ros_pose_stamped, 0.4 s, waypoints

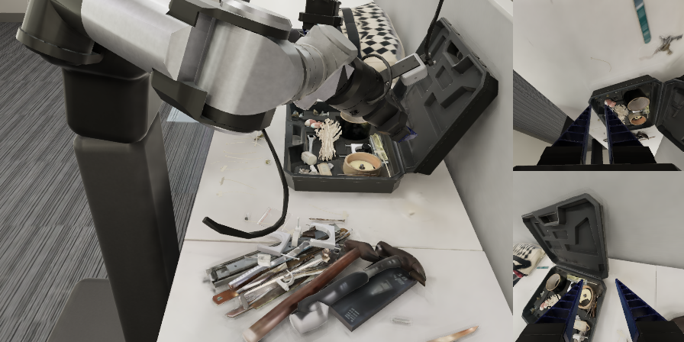R 514 -10 202, 69 49 -53, 36 -87 -33, 62. L 355 464 154, -6 -20 -98, 94 -35 1, 27. Camera 290 -860 670, -7 82 -57, 100 7 -1
right_pose: {position: {x: 0.5136, y: -0.0096, z: 0.2022}, orientation: {x: -0.871, y: -0.094, z: -0.421, w: 0.236}}
right_gripper: {position: 0.0616}
left_pose: {position: {x: 0.3549, y: 0.4645, z: 0.1541}, orientation: {x: 0.817, y: 0.567, z: -0.084, w: 0.064}}
left_gripper: {position: 0.0267}

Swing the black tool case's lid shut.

right_pose: {position: {x: 0.5942, y: -0.0099, z: 0.2137}, orientation: {x: -0.802, y: -0.227, z: -0.483, w: 0.268}}
right_gripper: {position: 0.0626}
left_pose: {position: {x: 0.3508, y: 0.4913, z: 0.1602}, orientation: {x: 0.815, y: 0.569, z: -0.084, w: 0.064}}
left_gripper: {position: 0.0272}
